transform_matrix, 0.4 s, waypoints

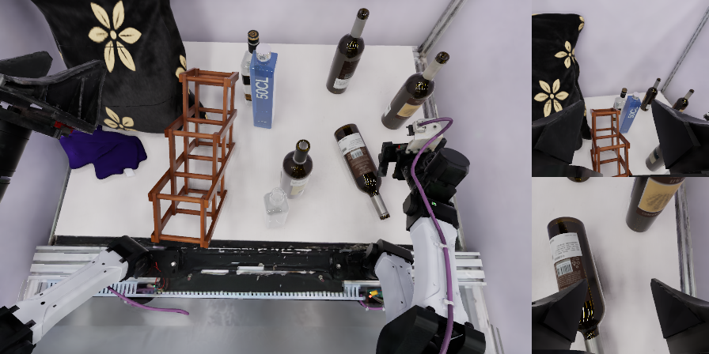R 279 -369 132, 88 -2 -48, 4 -99 11, 84. L 208 219 547, 94 -29 19, -33 -92 21, 84. Camera -32 -23 830, 33 0 -94, 1 -100 0
right matrix: 0.477 0.043 0.878 0.279 0.120 -0.993 -0.016 -0.369 0.871 0.113 -0.479 0.132; gripper: 0.084
left matrix: -0.112 -0.326 0.939 0.208 0.261 -0.921 -0.289 0.219 0.959 0.213 0.188 0.547; gripper: 0.084

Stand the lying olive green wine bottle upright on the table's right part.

right matrix: 0.716 0.324 0.619 0.202 0.251 -0.946 0.205 -0.327 0.652 0.008 -0.758 0.111
left matrix: -0.113 -0.326 0.939 0.208 0.261 -0.921 -0.289 0.219 0.959 0.213 0.189 0.547
